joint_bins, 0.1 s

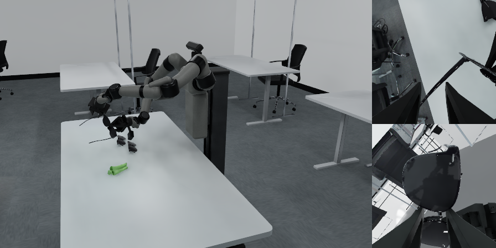R joints -39 40 -82 -100 -82 48 4, 537 -18 193, 88 48 3, -34 58 74, 28. L joints -65 29 -58 -83 6 5 -52, 609 -28 267, 23 -57 -78, -84 29 -46, 31. Torso joints 619. Base. Camera 680 1759 840, -30 -89 -34, -95 32 0

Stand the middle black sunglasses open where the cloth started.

128 128 128 128 128 128 128 69 127 138 123 112 139 142 139 64 128 128 128 128
